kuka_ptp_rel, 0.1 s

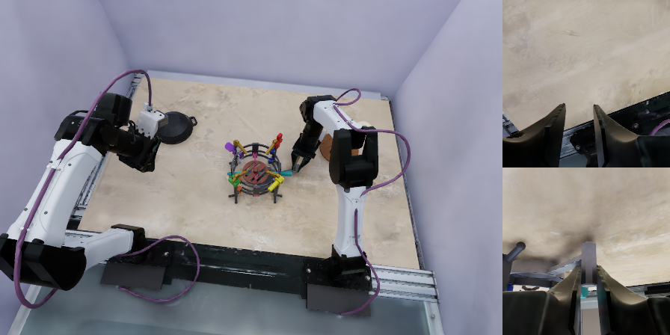R joints 14 132 106 -76 -7 38, 345 -174 38, -24 7 -97, -42 -91 4, 15. L joints -4 65 68 -70 9 19, 215 279 203, 38 -18 -91, -42 -91 1, 31. Camera -118 -37 864, 47 3 -88, 10 -99 2

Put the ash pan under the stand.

R: PTP_REL {A1 0.36, A2 0.05, A3 0.04, A4 0.05, A5 -0.07, A6 0.37}
R: GRIP(0.0)
L: GRIP(31.5)
